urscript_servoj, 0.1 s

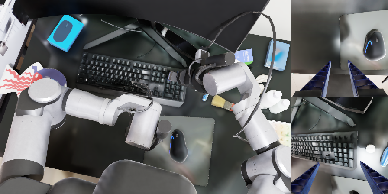R joints -63 -36 48 -69 -75 65 -56, 485 -58 100, 21 41 -89, 8 -91 -40, 102. L joints -67 32 -69 -111 65 92 -10, 247 19 98, 0 -1 -100, 14 -99 1, 45. Camera 142 -13 1121, 24 6 -97, 26 -97 0
servoj([-1.0989, -0.6243, 0.8437, -1.2056, -1.3068, 1.1400, -0.9802]) # right
rq_move(3) # right
servoj([-1.1727, 0.5575, -1.2061, -1.9444, 1.1364, 1.6083, -0.1700]) # left
rq_move(144) # left

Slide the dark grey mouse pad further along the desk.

servoj([-1.0974, -0.6212, 0.8327, -1.1839, -1.3208, 1.1258, -1.0114]) # right
rq_move(0) # right
servoj([-1.2155, 0.5503, -1.2433, -1.9286, 1.1598, 1.5766, -0.1910]) # left
rq_move(145) # left
